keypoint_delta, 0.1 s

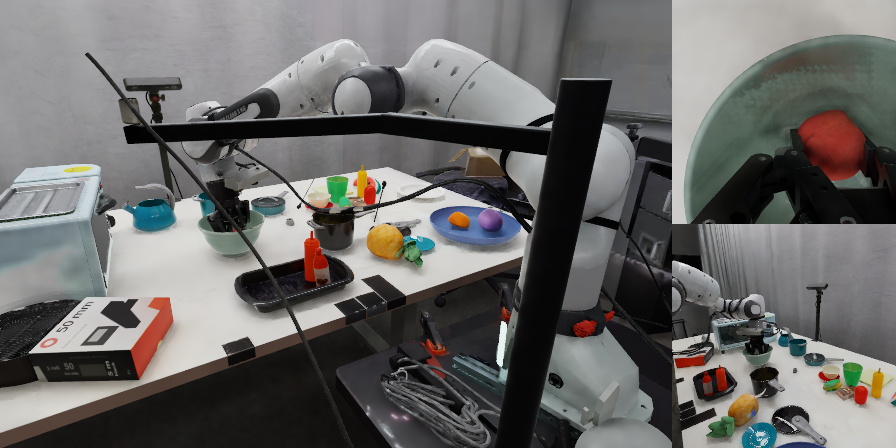R -255 449 993, 19 98 -9, -43 1 -90, 43. Camera 485, 0 38 93, 100 0 0

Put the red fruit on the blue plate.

R501497500482500464516500537
